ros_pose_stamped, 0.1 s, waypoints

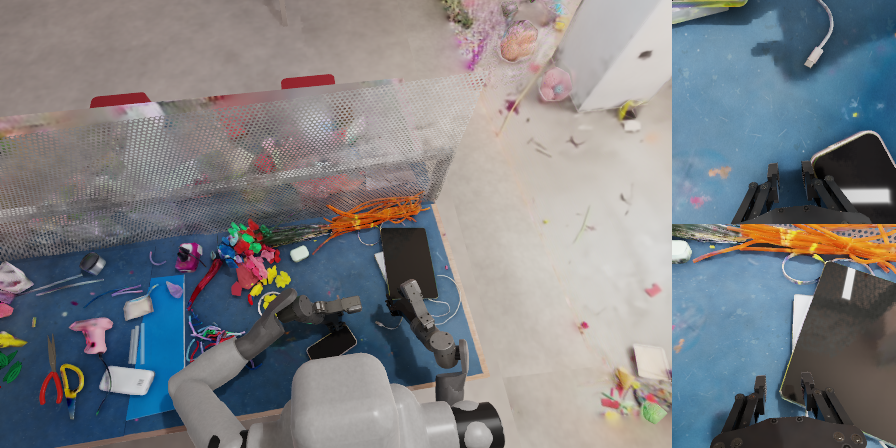R 360 -179 83, 76 29 -58, 37 -93 2, 33. L 319 -11 18, 4 -49 -87, -100 -9 0, 23. Camera 45 7 1249, 44 -3 -90, -10 -99 -2
right_pose: {position: {x: 0.3602, y: -0.1794, z: 0.0829}, orientation: {x: -0.871, y: -0.171, z: -0.453, w: 0.077}}
right_gripper: {position: 0.0334}
left_pose: {position: {x: 0.3187, y: -0.0109, z: 0.0183}, orientation: {x: 0.713, y: -0.654, z: 0.187, w: 0.172}}
left_gripper: {position: 0.0230}

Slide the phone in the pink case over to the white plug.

right_pose: {position: {x: 0.3213, y: -0.1476, z: 0.0607}, orientation: {x: -0.859, y: -0.249, z: -0.431, w: 0.118}}
right_gripper: {position: 0.0237}
left_pose: {position: {x: 0.3159, y: -0.0015, z: 0.0359}, orientation: {x: 0.712, y: -0.653, z: 0.191, w: 0.173}}
left_gripper: {position: 0.0223}
